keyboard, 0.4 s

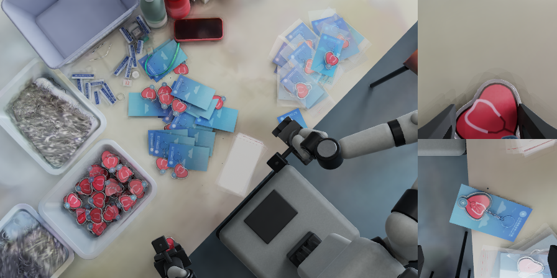R 256 1357 93, 1 100 0, -71 0 70, 89. L -125 1514 -239, -23 86 45, 89 -1 45, 45. Camera 1536, 0 100 7, 100 0 0

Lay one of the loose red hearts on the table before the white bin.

L> z17
